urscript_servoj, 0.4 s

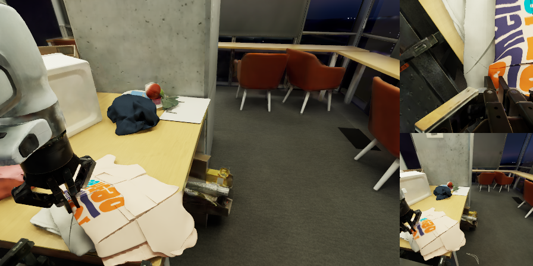R joints 46 5 -36 -153 8 158 122, 412 60 110, 0 1 -100, 87 -49 0, 9. Camera 199 -248 447, 83 17 -52, 21 -98 1
servoj([0.8013, 0.0921, -0.6326, -2.6777, 0.1394, 2.7514, 2.1259])
rq_move(228)

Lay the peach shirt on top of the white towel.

servoj([0.8023, 0.1038, -0.6317, -2.6676, 0.1386, 2.7489, 2.1280])
rq_move(254)
